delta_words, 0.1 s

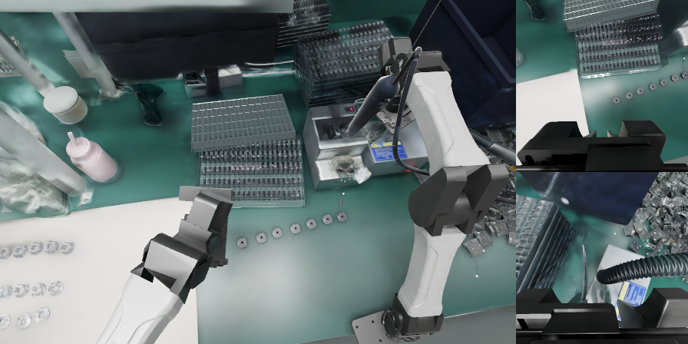R 324 655 436, 39 89 25, 51 2 -86, 58. L -98 642 104, 2 92 40, 100 1 -8, 21. Camera 788, 0 91 41, 100 0 0

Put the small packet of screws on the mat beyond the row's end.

R left 4 down 9 away 2 tipnear 1 open 1 L right 0 close 1
